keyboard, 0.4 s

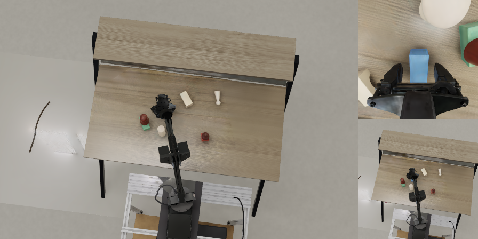R -64 1986 478, 0 100 0, -99 0 -10, 50. Camera 2019, 0 98 22, 100 0 0

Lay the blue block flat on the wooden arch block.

> f12
